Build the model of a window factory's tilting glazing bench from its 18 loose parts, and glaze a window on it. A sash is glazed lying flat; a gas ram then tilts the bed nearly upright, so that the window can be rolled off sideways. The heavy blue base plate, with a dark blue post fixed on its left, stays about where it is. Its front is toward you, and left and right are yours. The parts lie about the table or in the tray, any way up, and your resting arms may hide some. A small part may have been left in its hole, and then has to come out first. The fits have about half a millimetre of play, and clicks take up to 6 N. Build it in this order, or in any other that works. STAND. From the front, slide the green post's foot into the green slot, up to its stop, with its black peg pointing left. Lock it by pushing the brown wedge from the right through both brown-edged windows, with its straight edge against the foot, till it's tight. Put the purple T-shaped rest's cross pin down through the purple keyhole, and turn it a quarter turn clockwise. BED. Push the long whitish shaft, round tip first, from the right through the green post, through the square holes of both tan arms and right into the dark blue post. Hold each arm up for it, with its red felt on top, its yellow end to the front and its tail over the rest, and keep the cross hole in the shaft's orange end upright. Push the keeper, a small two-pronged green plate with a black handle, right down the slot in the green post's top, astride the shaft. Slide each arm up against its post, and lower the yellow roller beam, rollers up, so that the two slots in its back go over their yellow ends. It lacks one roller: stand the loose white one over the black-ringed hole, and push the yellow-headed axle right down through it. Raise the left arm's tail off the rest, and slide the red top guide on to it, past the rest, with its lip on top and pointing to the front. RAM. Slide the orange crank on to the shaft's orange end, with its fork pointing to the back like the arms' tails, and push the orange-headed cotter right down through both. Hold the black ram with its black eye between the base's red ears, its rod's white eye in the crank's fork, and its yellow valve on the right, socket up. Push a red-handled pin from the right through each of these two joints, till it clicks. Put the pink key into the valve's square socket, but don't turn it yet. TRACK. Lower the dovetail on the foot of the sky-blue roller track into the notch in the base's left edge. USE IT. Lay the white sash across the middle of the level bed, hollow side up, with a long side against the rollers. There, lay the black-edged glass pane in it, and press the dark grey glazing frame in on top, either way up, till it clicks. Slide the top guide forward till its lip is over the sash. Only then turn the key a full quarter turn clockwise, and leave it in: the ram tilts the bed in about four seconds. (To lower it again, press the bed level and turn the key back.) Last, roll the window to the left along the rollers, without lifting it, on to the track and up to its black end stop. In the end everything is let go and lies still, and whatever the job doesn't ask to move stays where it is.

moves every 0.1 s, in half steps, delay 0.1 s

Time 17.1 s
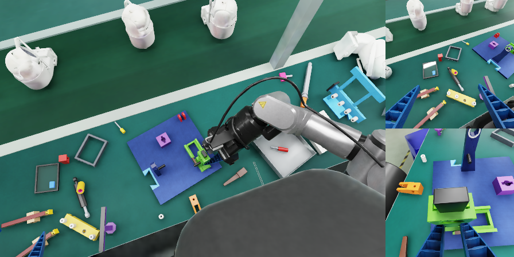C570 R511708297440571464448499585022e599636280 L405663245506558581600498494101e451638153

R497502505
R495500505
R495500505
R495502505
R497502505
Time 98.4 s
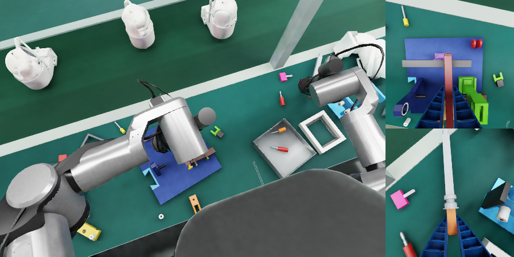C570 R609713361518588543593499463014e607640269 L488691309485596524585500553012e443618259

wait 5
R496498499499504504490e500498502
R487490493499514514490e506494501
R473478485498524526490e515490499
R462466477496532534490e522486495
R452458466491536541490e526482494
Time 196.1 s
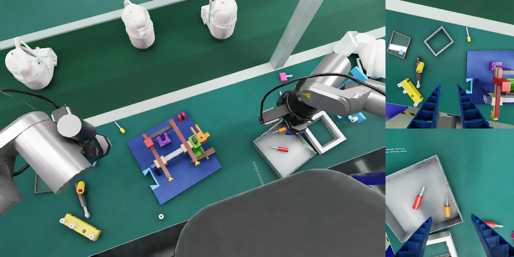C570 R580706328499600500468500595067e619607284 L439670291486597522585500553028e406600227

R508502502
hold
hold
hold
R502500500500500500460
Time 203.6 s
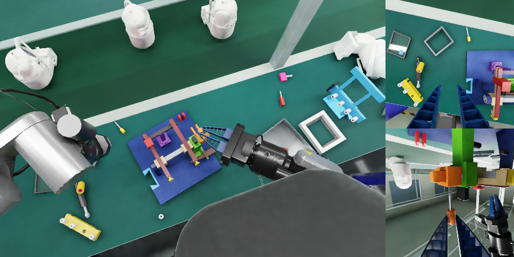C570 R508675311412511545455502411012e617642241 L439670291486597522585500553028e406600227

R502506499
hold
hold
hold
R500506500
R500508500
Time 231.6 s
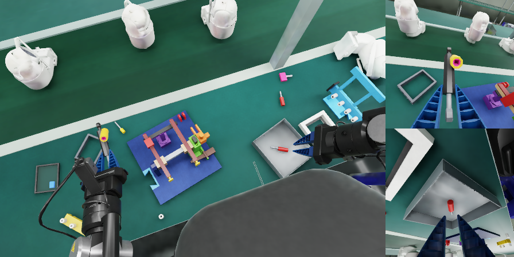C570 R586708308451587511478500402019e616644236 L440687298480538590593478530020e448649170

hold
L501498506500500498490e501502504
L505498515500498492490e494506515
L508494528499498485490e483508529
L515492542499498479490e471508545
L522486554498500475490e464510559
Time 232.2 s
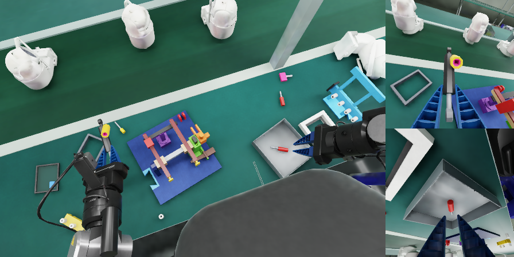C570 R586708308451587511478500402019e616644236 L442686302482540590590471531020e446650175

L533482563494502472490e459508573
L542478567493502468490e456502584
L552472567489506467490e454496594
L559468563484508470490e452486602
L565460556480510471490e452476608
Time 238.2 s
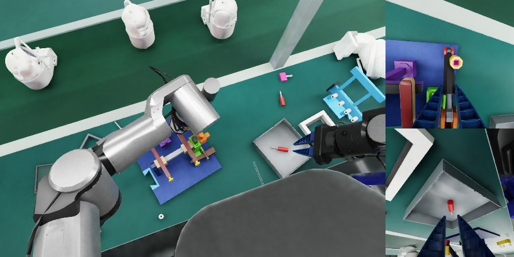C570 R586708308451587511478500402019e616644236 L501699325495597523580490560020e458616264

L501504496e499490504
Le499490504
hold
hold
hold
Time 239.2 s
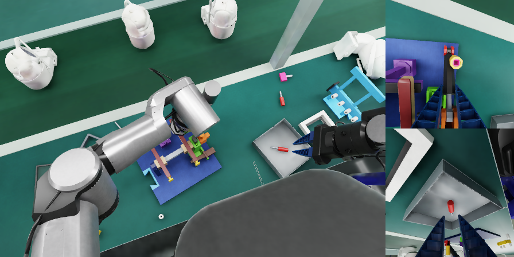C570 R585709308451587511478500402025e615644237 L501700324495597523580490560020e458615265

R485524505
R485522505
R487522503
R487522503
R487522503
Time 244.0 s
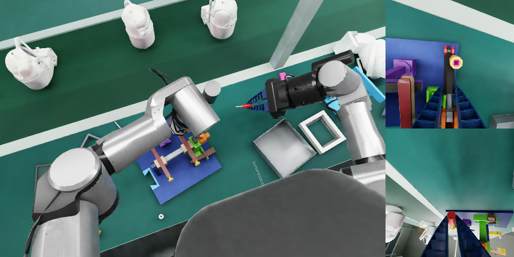C570 R548700342434574509513524404012e600641273 L501700324495597523580490560020e458615265

R333560521529466500490e406510544
R294564514538454496490e379502552
R308550505541452491490e384492547
R369528498528466492490e419490531
R443510497511486496490e464494512
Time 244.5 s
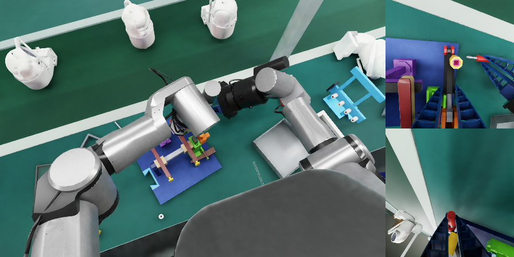C570 R510713346433574510542548423012e581642282 L501700324495597523580490560020e458615265

R490502500
hold
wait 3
R499502498
R497502495
R493502494
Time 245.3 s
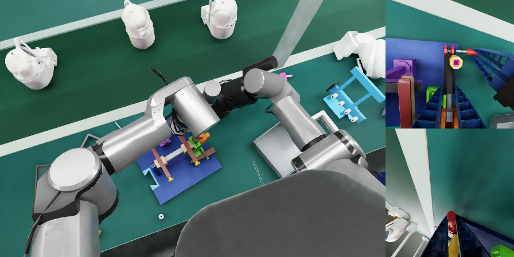C570 R505714346434574509545550426012e577641283 L501700324495597523580490560020e458615265

R493500494 L500498500
R493500496
R493500496
R493500496
R491500496
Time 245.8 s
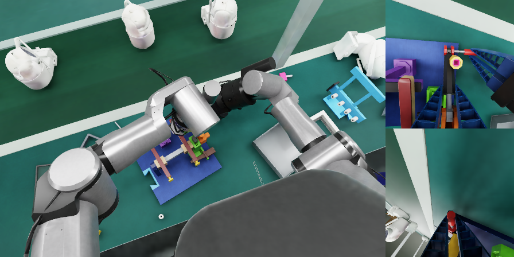C570 R504714345434574509546550426012e576642282 L501700324495597523580490560020e458615265

R491502496 Le503488505
R491500494 Le503488505
R495500497
R495500497
hold
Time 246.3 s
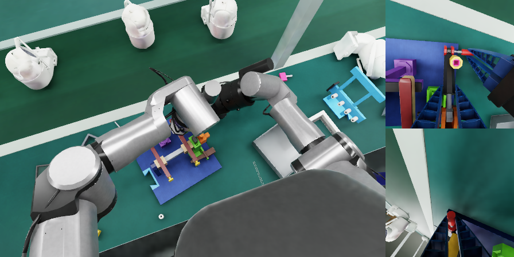C570 R503714344434574509546550426012e576642282 L501700324495597523580490560020e458614265

hold
R495500497
R491500496
R489500493
R489500493
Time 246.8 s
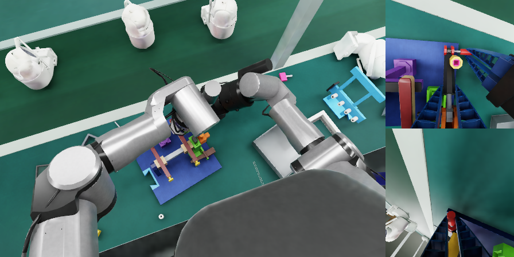C570 R502714343434575509546550426012e576642282 L501700324495597523580490560020e458614265

R491500494
R493500496
R495500497
R493500496
R491500496
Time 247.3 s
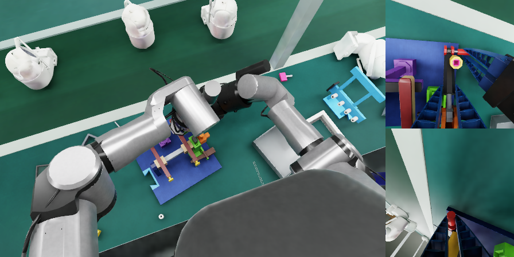C570 R501714342434574509546550426012e576643281 L501700324495597523580490560020e458614265

R493500496
R493500496
R493500496
R491500496
R491500496
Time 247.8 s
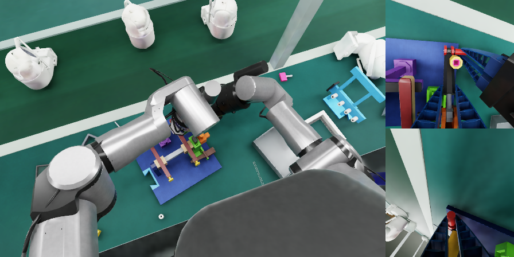C570 R499714342434574509546550426012e575643281 L501700324495597523580490560020e458614265

R491500496
R489500493
R487500493
R487500493
R487498493
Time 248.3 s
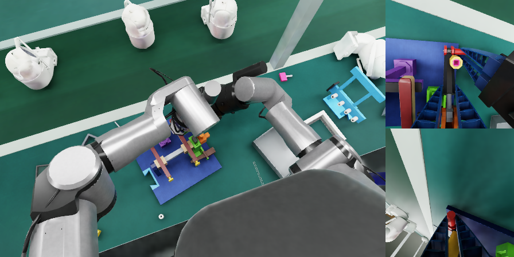C570 R499714342434575510546550426012e575643280 L501700324495597523580490560020e458614265

R487498493
R487498493
R487498493
R487498493
R487498493
R487498493
R487498493
R487498493
R487498493
R487498493
R487498493
R491498494
R493498494
R495498497500500500490
R497498497
hold
R500498500502500500490
R502498500
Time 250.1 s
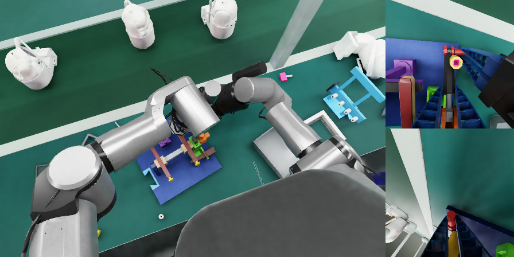C570 R499714342435575511545550426012e576644280 L501700324495597523580490560020e458614265

R503500503500502498490
R505500503
R505500503
R505500503
R503500503
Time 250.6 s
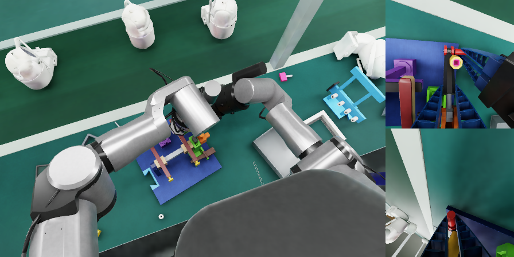C570 R500714342435575511545550426012e576644280 L501700324495597523580490560020e458614265

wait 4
R500500500
R496500499
R495500497
R493500496
R491500494
R489500493
R487500493
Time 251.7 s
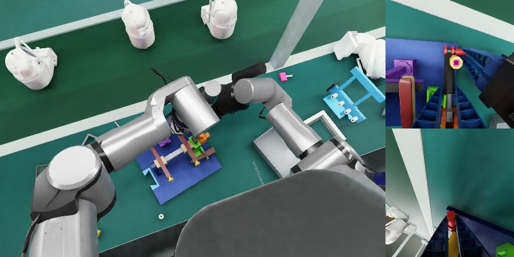C570 R500714342436576512545550426012e576644280 L501700324495597523580490560020e458614265

R487500493
R487500493
R487498493
R488498491
R488498491
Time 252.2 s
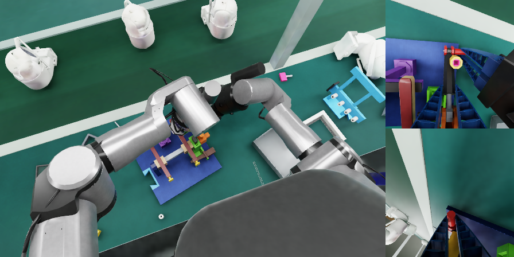C570 R499714342436576512545550426012e576644280 L501700324495597523580490560020e458614265

R487498493
R487498493
R488498491
R488498491
R487498493
R487498493
R487498493
R488498491
R488498491
R487498493
R491498494500500500490
R493498494
R495498497
R497498497500500500490
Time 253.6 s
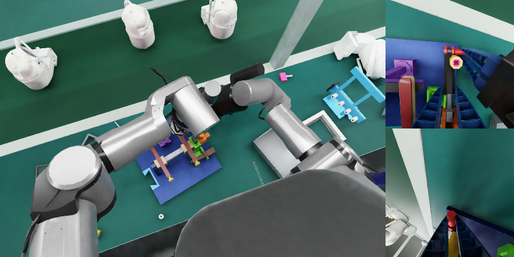C570 R499714342437577513545550426012e576644279 L501700324495597523580490560020e458614265

hold
R498498500
R502500500502500500490
R503500503
R505500503500502498490
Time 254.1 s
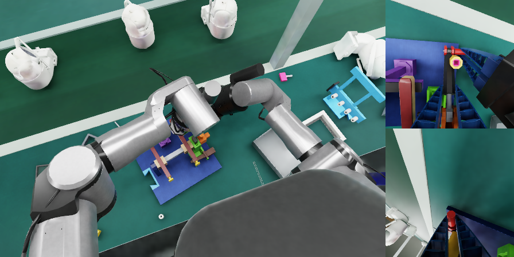C570 R499714342437577513545550426012e577644279 L501700324495597523580490560020e458614265

R505498503
R503498503
R503500503
R503500503
R503500503
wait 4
R498500500
R497500497
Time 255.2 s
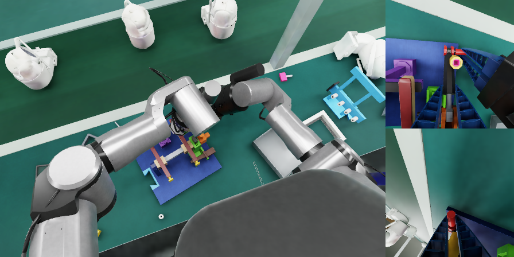C570 R500714342438577514545550426012e577644279 L501700324495597523580490560020e458614265

R495500497500500498490
R493500494
R491500494
R489500493501500502490
R489500493
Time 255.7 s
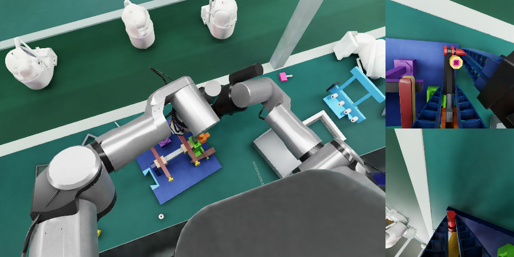C570 R500714342439578515545550426012e577645279 L501700324495597523580490560020e458614265

R488500491
R485500492
R486500491
R486500491
R486500491
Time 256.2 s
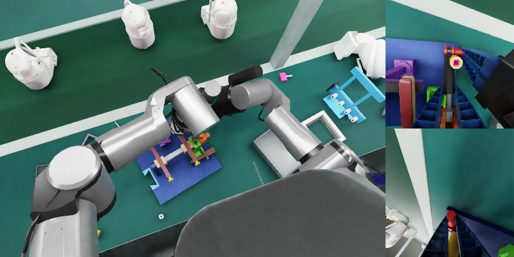C570 R499714342439577516545550426012e577645278 L501700324495597523580490560020e458614265

R486500491
R486500491
R486500491
R486500491
R488500491
R488500491
R486500491
R486500491
R488500491
R486500491
R486500491
R486500491
R489500493500500500490
R491500494
R493500496
R495500497500500500490
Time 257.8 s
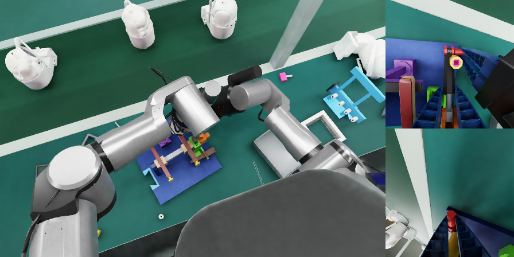C570 R499714342439578516545550426012e577645278 L501700324495597523580490560020e458614265

R497500497
R498500500
R500500500500500498490
R502500500
R503500503502502499490
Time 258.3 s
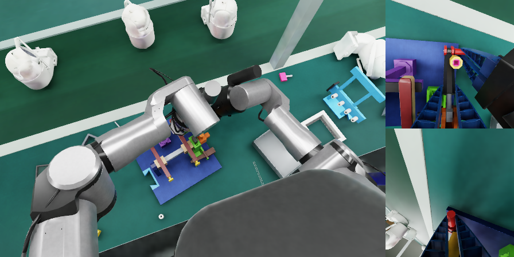C570 R499714342440578516545550426012e577645278 L501700324495597523580490560020e458614265

R503500503
hold
hold
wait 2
R496498499
R495498497502502499490
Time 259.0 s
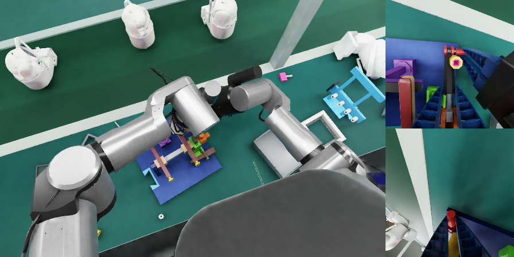C570 R500714342440578517544550426012e578645278 L501700324495597523580490560020e458614265

R493498496
R491498496
R491498496498500500490
R489498493
R487498493
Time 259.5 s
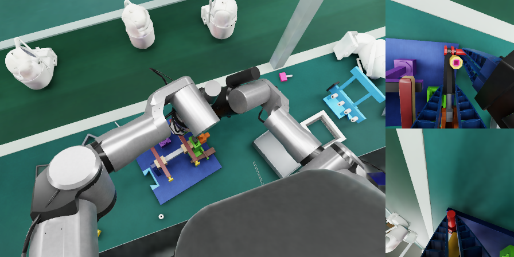C570 R500714342442579519544550425012e578646277 L501700324495597523580490560020e458614265

R486498491
R484498490501498502490
R485498492
R487498493
R488498491
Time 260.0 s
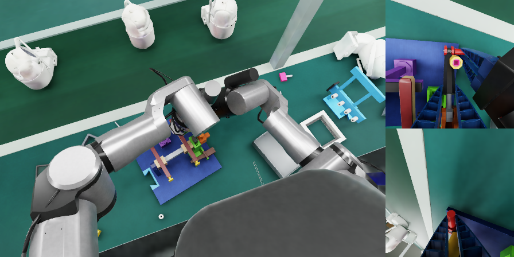C570 R499714342442579519544550426012e578646277 L501700324495597523580490560020e458614265

R488498491
R487498493
R487498493
R488498491
R488498491
R487498493
R487498493
R488498491
R488498491
R488498491
R487498493
R489498493
R493498494500500500490
R495498497
R497498497
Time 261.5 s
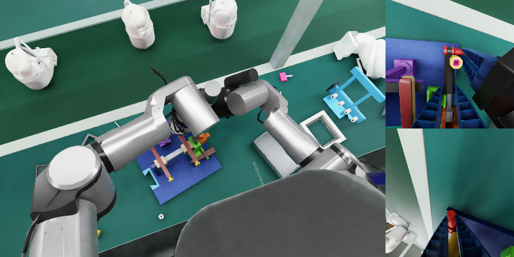C570 R499714342443579520544551426012e578646277 L501700324495597523580490560020e458614265

R497498497
R498498500500500498490
R500498500
R504498501
R505500503500502498490
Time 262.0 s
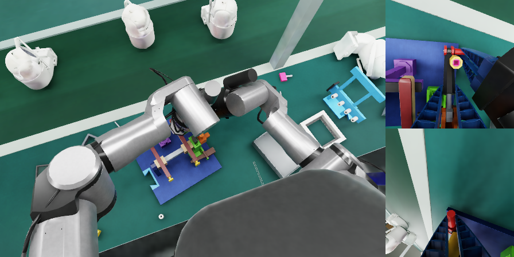C570 R500714342443580520544551426012e578646276 L501700324495597523580490560020e458614265

hold
hold
hold
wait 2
R497500497
R495500497501500496490
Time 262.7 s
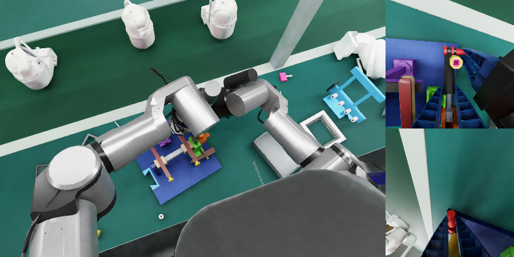C570 R500714342444580521544550426012e578646276 L501700324495597523580490560020e458614265

R495500497
R493500496
R491500494501500502490
R491500494
R493500494
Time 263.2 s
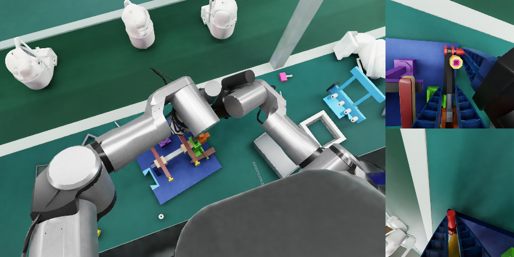C570 R500714342446581523545551426012e578646276 L501700324495597523580490560020e458614265

R493498494
R491498494
R491498494
R493498496
R493498496
R493498496
R493498496
R493498496
R493498496
R493498496
R493498496
R495498497
R499496498
R500496498
R500496500
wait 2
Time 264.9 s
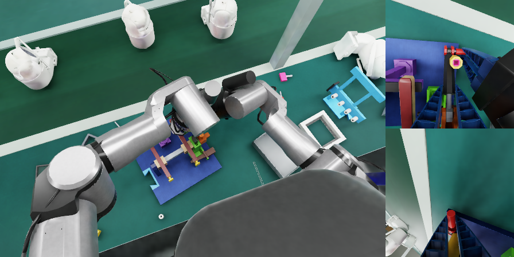C570 R500714342445581523544551426012e578647276 L501700324495597523580490560020e458614265

hold
hold
hold
R497498497
R495498495
R495498497
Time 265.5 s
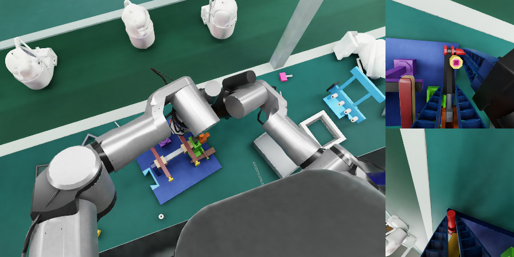C570 R500714342445581523544551426012e578647276 L501700324495597523580490560020e458614265

R495500497
R495500497
R495500497
R495500497
hold
hold
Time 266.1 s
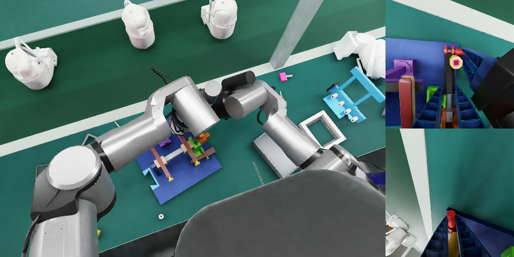C570 R500714342445580523544551426012e578647276 L501700324495597523580490560020e458614265

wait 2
R503500503
R505500503500500498490
R507500506
R507500506
R507500506
R507500506
R507500504
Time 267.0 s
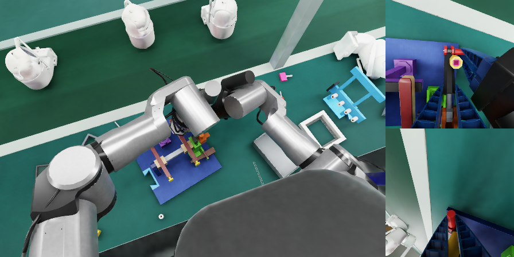C570 R499714342445581522545551426012e578647276 L501700324495597523580490560020e458614265

R505500503
hold
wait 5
R496500499
R494500499498500501490
R492498498
